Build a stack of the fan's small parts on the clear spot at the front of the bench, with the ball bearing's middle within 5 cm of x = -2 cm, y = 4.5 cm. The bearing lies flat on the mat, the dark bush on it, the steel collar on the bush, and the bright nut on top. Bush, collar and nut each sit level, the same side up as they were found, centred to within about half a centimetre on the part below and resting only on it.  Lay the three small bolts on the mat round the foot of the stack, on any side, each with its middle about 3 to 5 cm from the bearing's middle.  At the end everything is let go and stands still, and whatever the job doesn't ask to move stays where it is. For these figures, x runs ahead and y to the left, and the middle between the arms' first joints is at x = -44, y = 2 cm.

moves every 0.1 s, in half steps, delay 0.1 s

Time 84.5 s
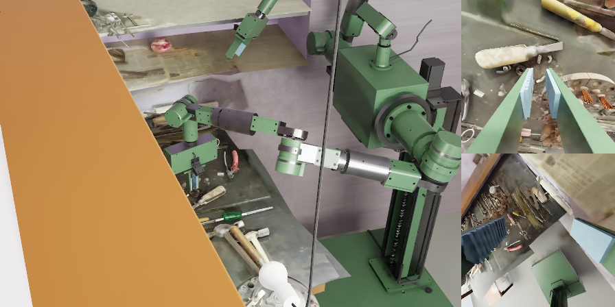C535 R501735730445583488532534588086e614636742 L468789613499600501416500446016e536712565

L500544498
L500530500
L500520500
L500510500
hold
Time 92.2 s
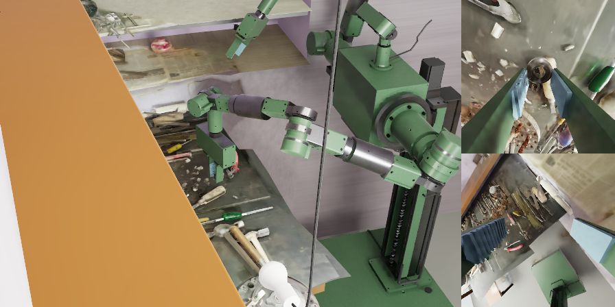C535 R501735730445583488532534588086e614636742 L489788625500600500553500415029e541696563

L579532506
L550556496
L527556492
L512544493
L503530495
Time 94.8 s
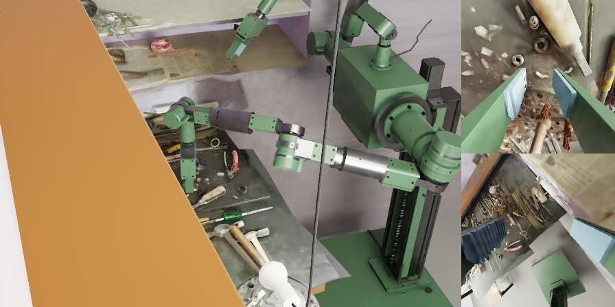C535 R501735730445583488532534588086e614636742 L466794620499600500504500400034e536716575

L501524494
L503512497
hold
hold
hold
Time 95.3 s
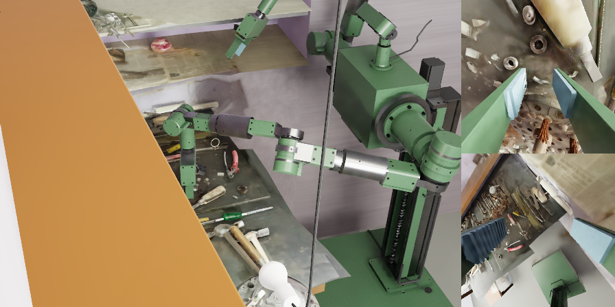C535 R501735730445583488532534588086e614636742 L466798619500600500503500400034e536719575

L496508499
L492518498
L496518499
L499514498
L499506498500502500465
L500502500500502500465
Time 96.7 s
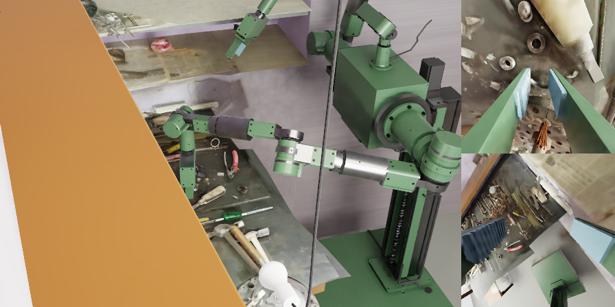C535 R501735730445583488532534588086e614636742 L466798618500600500502500400023e536718573

L532452519500524500490
L555464526500536502490
L580480535500554502490
L596494543500568502490
L600502544500568502490
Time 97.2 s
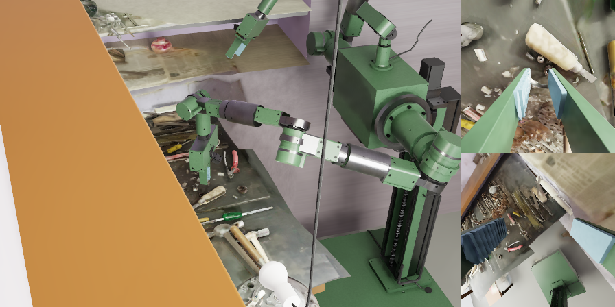C535 R501735730445583488532534588086e614636742 L480790625500600500468500405023e538706567

L596506543500564500490
L575526529500544500490
L554544516500528500490
L529546501500512498490
L514542495
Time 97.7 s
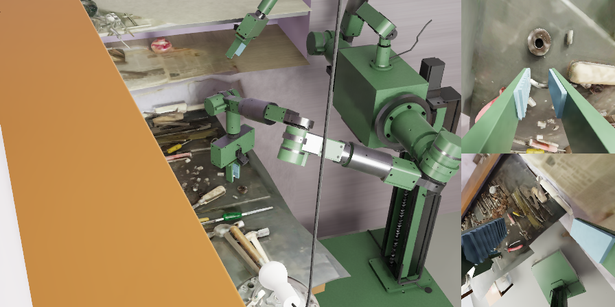C535 R501735730445583488532534588086e614636742 L500796633500600500431500427023e539702563

L506530493
L503518497
L500508498500500500514
L500504500500500500511
L500502500500500500506
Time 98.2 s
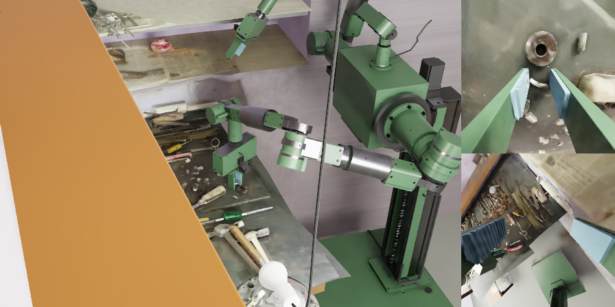C535 R501735730445583488532534588086e614636742 L501802632500600500431500427031e538705562

hold
hold
hold
L500478502
L497454503
L492442500502496500494
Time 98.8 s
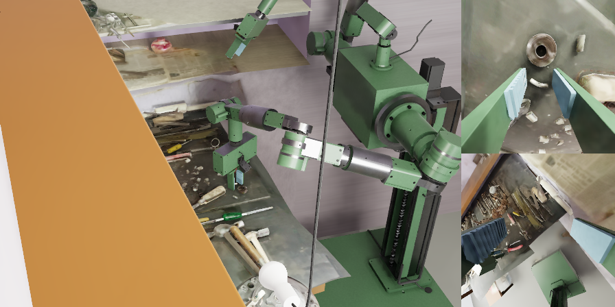C535 R501735730445583488532534588086e614636742 L501799632500600500431500428034e538705562

L485440494500492502494
L461466484498488500500
L439494478498484500500
L419510471500478500500
L404512465500472500500
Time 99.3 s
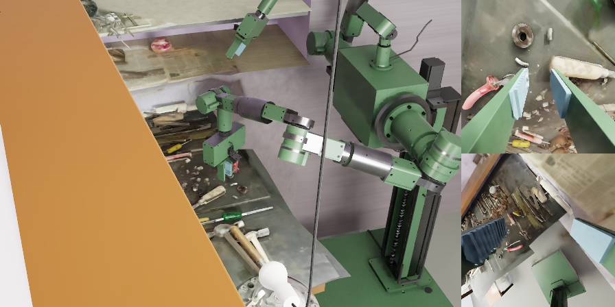C535 R501735730445583488532534588086e614636742 L491790628500600500440500420028e539703563

L415514468500478498500
L434516475500486498500
L461524484500492500500
L478530488500496502500
L494526492
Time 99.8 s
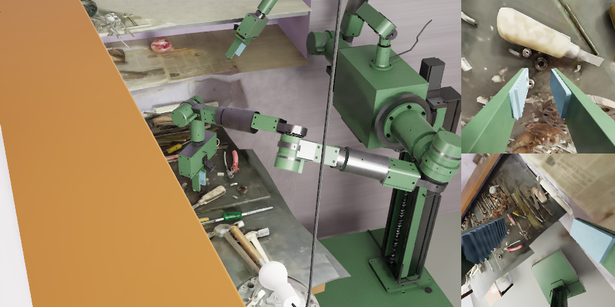C535 R501735730445583488532534588086e614636742 L473794621500600500452500412028e536712569

L503520495
L503510497
hold
hold
hold
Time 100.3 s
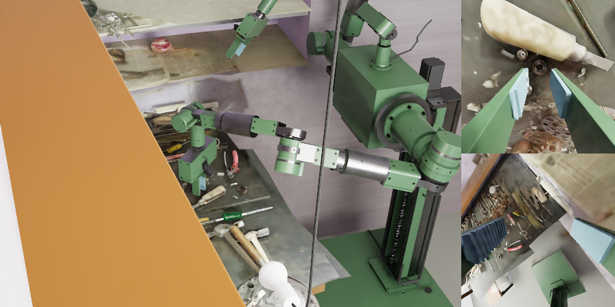C535 R501735730445583488532534588086e614636742 L473798621499600500452499412028e536714568

L502506499
L502514499
L502518499
L502516499
L502510499500500498471
L500504500500500498471
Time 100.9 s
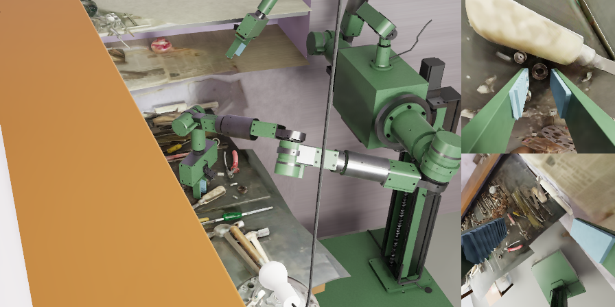C535 R501735730445583488532534588086e614636742 L474801620500600500452500412023e536715567

L500502500500500500482
L500500500500500500482
L500500500500500500482
hold
L500474502
L499450504
L501434502
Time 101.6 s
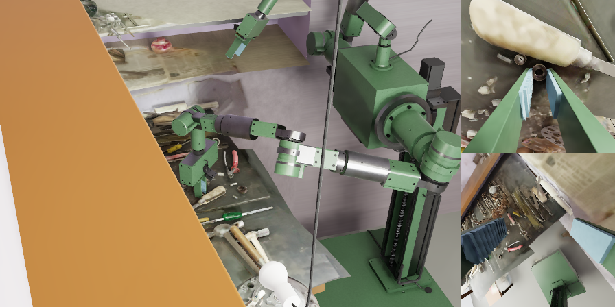C535 R501735730445583488532534588086e614636742 L474797620500600500453500412018e536713567

L504430501
L527456507
L552486515
L583502521
L607508527
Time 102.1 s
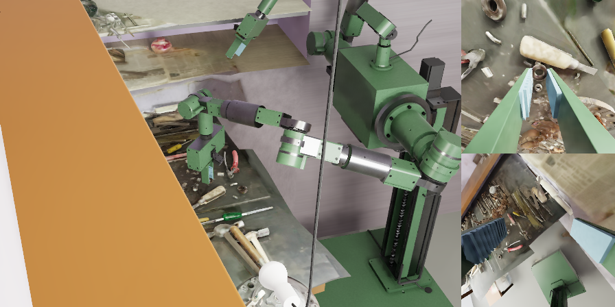C535 R501735730445583488532534588086e614636742 L482789623500600500453500412018e538705564

L601508526
L587508522
L559522511
L533534498
L514528495
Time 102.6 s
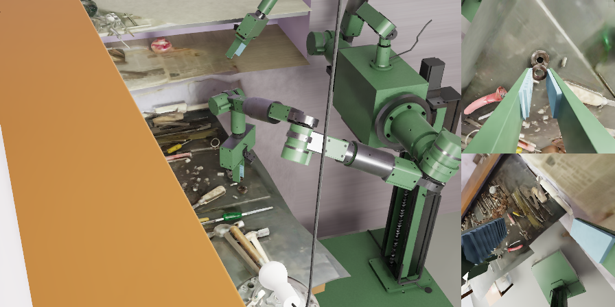C535 R501735730445583488532534588086e614636742 L504793628500600500452500412018e541698558

L507520498
L502510499
hold
hold
hold
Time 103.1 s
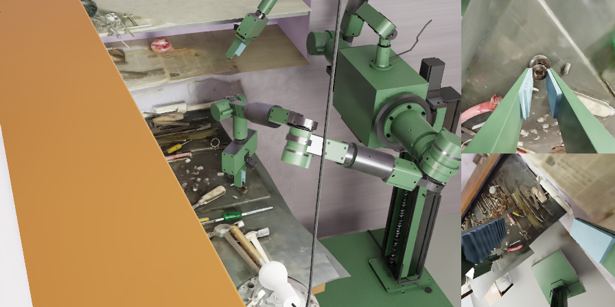C535 R501735730445583488532534588086e614636742 L505796628500600500453500412018e540699557

L500508498
L503516497
L503516497
L502512499
L500506500500500500514
L500500500500500500513
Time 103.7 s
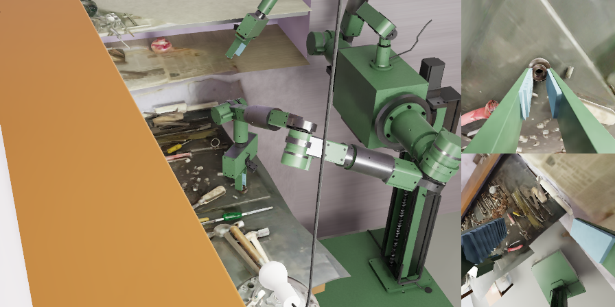C535 R501735730445583488532534588086e614636742 L505799627500600500453500412020e540700556

L500500500500500500508
hold
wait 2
L498478501
L495456503
L474456506500514500494
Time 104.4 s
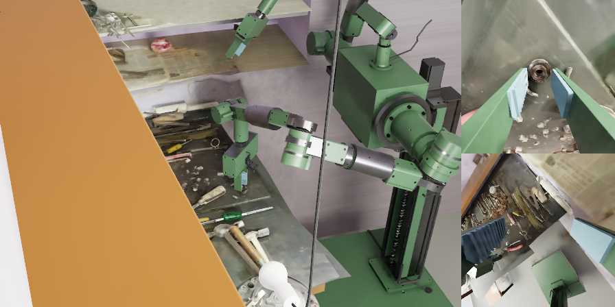C535 R501735730445583488532534588086e614636742 L505797627500600500452500412031e540701557

L453464507500530500494
L426484508500554500500
L407502507500574500500
L403514506500580500500
L406516505498580500500
